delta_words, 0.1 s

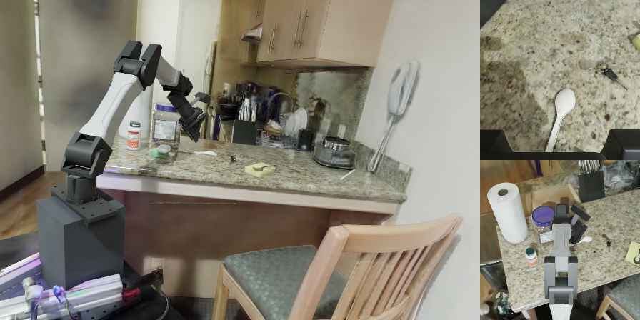R -148 286 1143, 60 74 32, 50 -2 -87, 37. Camera 351, 4 29 96, 99 -15 0

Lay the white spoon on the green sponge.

R right 25 down 23 away 18 tipaway 0 close 3
